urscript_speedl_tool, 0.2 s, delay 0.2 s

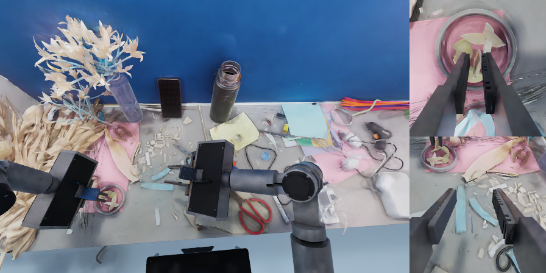R -62 472 115, -75 63 20, 14 -14 98, 33. L -270 567 66, 17 99 -2, -14 1 -99, 11. Camera 622, 5 90 44, 100 -6 0

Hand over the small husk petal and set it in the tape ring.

speedl(in_tool([0.000, 0.000, 0.000, 0.00, 0.00, 0.00]), a=5) # right
rq_move(168) # right
speedl(in_tool([0.001, 0.001, 0.015, 0.00, 0.00, 0.00]), a=5) # left
rq_move(255) # left
